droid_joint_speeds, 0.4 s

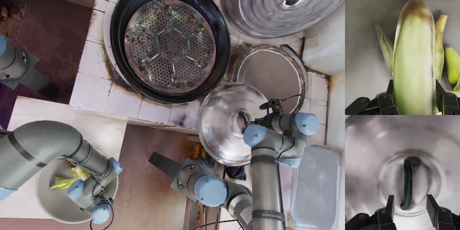R joints -76 -73 -130 -63 88 -38, 375 -528 170, 7 -2 -100, 77 -63 7, 45. L joints -195 -149 -85 -50 91 3, -283 -93 -206, 8 24 -97, -95 32 0, 50. Camera -23 27 1030, 22 -23 -95, 52 -79 31

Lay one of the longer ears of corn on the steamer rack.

[0.01, 0.09, 0.15, -0.24, 0.00, 0.01, 0.50, 0.00, 0.12, -0.04, -0.09, 0.00, 0.00, 0.90]
